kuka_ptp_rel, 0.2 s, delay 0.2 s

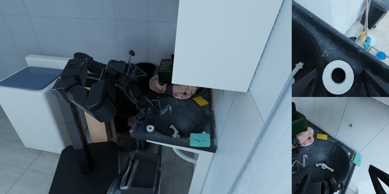R joints -108 53 82 -134 -51 -61 82, 421 -213 374, 94 1 -34, 12 -94 30, 99. L joints 70 11 -91 63 72 3 -36, 456 -294 10, 22 -71 -67, -95 -31 1, 79. Camera 316 -1114 826, 11 82 -56, 99 -14 0

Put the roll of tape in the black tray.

L: PTP_REL {A1 -0.08, A2 -0.06, A3 0.07, A4 0.14, A5 -0.12, A6 0.21, A7 0.21}
L: GRIP(34.5)
